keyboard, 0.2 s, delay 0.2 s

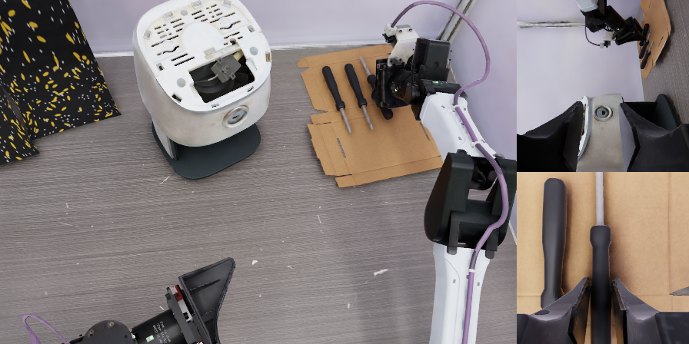R 326 844 665, -19 66 73, 97 0 25, 19. L 3 663 197, 87 3 49, -3 100 -1, 35. Camera 866, 6 88 47, 100 -7 0

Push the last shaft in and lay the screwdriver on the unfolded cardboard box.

R> z16
